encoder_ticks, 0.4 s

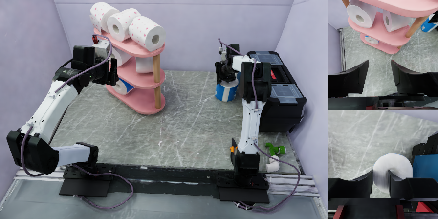R joints 2 119 94 -25 -6 -7, 533 -269 99, 66 13 -74, 20 -98 0, 35. L joints -14 48 62 -41 -1 0, 269 240 299, 88 -21 -43, -24 -97 0, 63. Camera -520 -30 884, 72 4 -69, 6 -100 0
2071,3404,3116,1768,1985,1967,35,1893,2595,2749,1579,2042,2048,63

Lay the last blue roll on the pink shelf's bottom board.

2072,3397,3162,1707,1986,1967,0,1893,2595,2749,1579,2042,2048,64
